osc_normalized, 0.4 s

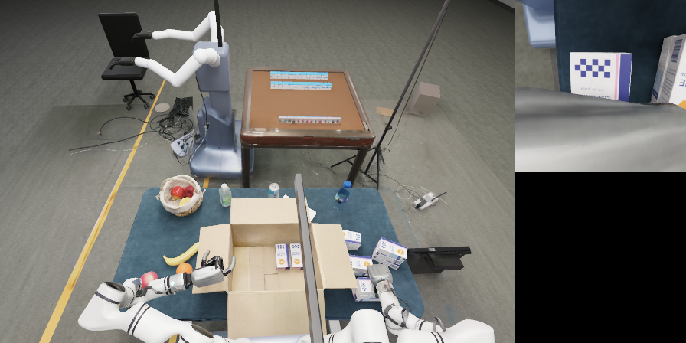R 262 -442 111, -15 8 -98, 99 -2 -15, 82, tips -28 80 131, -43 150 141, -39 72 81, -50 83 67, -67 79 58. L 319 188 310, 81 -27 -53, -29 -95 4, 87, tips 27 74 134, 48 149 144, 39 75 76, 52 82 65, 66 79 53. Camera -119 77 1277, 66 -3 -75, -3 -100 1

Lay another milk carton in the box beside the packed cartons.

[0.002, -0.002, -0.014, -0.016, 0.002, -0.010, -0.70, 0.000, 0.000, 0.000, 0.000, 0.000, 0.000, 0.000, 0.000, 0.000, 0.000, 0.000, 0.000, 0.000, 0.000, 0.000, 0.000, 0.000, 0.000, 0.000, 0.000, 0.000, -0.80, 0.000, 0.000, 0.000, 0.000, 0.000, 0.000, 0.000, 0.000, 0.000, 0.000, 0.000, 0.000, 0.000, 0.000, 0.000]
